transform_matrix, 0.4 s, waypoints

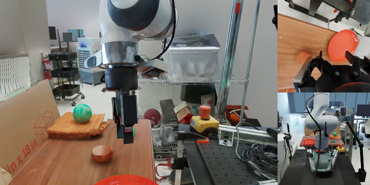R 506 82 103, -9 31 -95, -34 89 32, 75. Camera 436 531 348, 8 -96 -28, -100 -8 0
matrix: -0.938 -0.335 -0.093 0.506 -0.347 0.886 0.307 0.082 -0.021 0.320 -0.947 0.103; gripper: 0.075

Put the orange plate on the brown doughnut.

matrix: -0.964 -0.245 -0.101 0.518 -0.265 0.883 0.388 0.087 -0.006 0.401 -0.916 0.086
